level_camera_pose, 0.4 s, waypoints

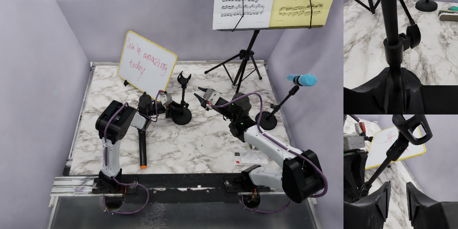R 109 682 502, -80 -4 60, 50 -59 63, 24. L 40 854 529, 97 1 24, 24 0 -97, 16. Camera 949, -1 87 50, 100 1 0
R527670376420496560550441563024 L510713382597501524524500403016

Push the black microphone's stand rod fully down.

R526649373408515535530471591024 L509720379597508521522490403000
